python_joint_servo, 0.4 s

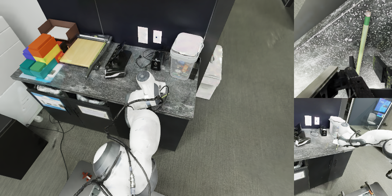R joints -17 66 36 -62 -56 133 59, 850 30 115, 34 -13 -93, 48 87 5, 30. Camera 237 -153 1017, 53 22 -82, 39 -92 0
arm.servo_j([-0.305, 1.145, 0.630, -1.079, -0.981, 2.320, 1.029])
arm.gripper.move(0.030)

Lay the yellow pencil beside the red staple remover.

arm.servo_j([-0.213, 1.276, 0.631, -0.826, -0.923, 2.177, 0.955])
